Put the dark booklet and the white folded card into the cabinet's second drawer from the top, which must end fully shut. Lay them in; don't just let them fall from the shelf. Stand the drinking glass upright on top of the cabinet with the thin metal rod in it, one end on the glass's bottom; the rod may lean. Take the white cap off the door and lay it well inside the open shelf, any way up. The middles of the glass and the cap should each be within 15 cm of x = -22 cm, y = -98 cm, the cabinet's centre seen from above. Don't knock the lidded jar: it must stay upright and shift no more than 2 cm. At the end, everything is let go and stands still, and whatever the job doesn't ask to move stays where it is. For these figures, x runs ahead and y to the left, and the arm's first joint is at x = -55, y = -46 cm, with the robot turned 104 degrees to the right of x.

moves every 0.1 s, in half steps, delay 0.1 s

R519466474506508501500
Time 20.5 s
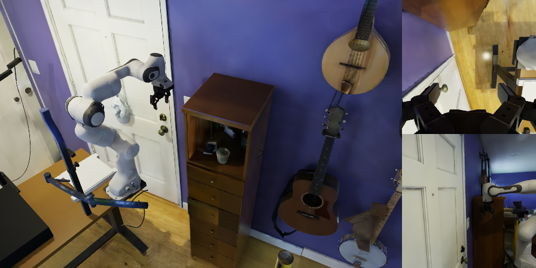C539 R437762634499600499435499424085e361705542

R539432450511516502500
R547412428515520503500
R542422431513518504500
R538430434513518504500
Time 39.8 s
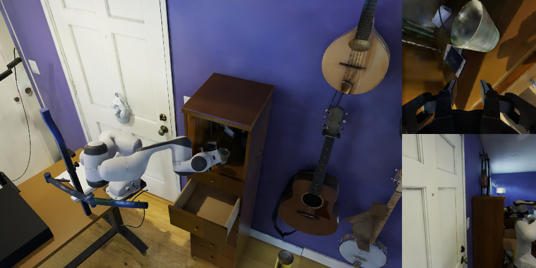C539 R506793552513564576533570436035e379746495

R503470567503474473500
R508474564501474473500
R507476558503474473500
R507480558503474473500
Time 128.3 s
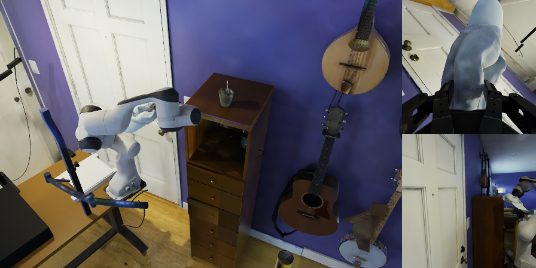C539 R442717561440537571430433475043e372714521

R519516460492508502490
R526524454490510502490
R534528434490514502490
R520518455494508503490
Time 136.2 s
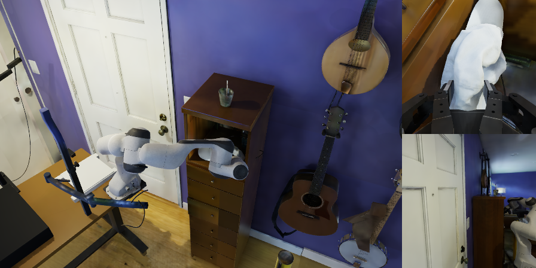C539 R538793551496556583475419553043e423738510

R500498500500500500520
R500496498500500500520
R499496496500500500513
R499490484
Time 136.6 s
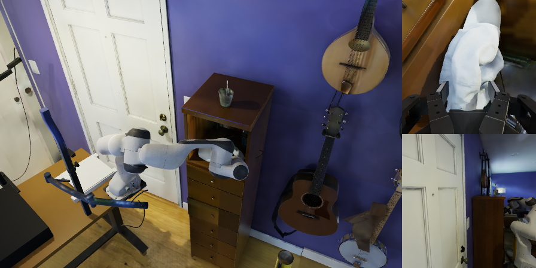C539 R538793551496555583475419553060e423738509

R499484474
R500472457
R500468449
R484460440
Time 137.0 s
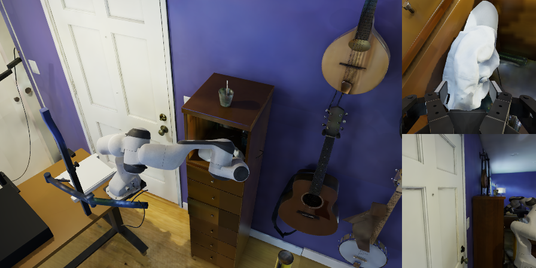C539 R538788545496555583475419553062e423738509

R468456437
R461462444
R468474459
R477486476
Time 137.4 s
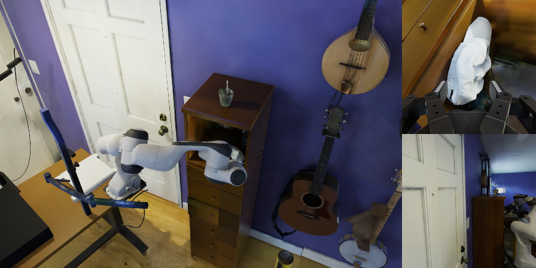C539 R532780532496556583475419553062e420738508

R482488481
R484488483
R485490487
R488494490
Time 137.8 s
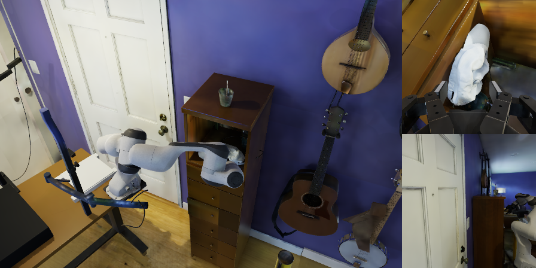C539 R529778527496555583475419553062e418737507

R490494490
R490492490
R490494490
R490494490
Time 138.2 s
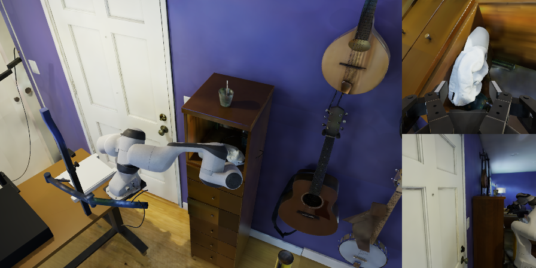C539 R527777525496555583475419553062e417737507

R490494492
R495496497
hold
hold
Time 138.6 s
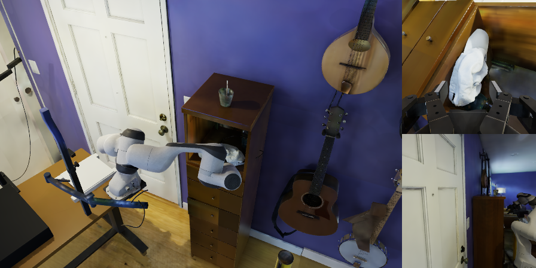C539 R526777524496555583475419553062e416736507

hold
hold
hold
hold
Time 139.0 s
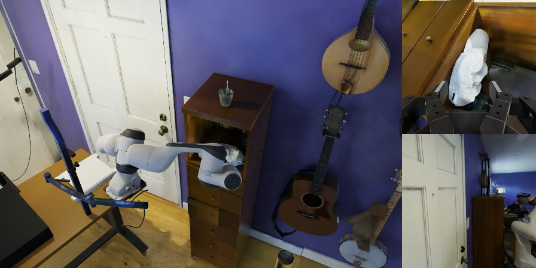C539 R526776524496555583475419553062e416736507

hold
hold
hold
hold
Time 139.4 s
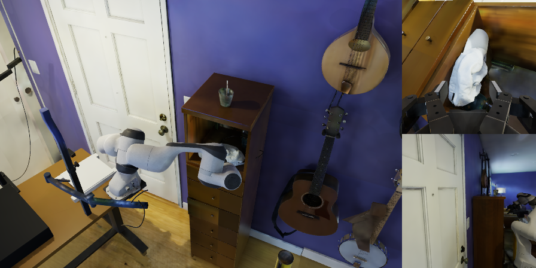C539 R526776524496555583475419553062e416736507

hold
hold
hold
hold
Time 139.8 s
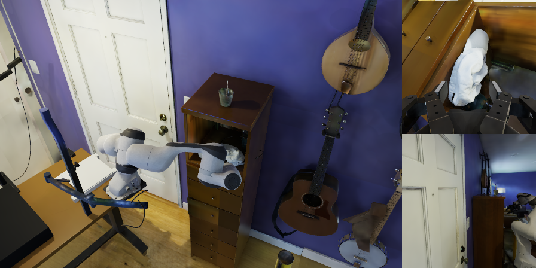C539 R526776524496555583475419553062e416736507

done
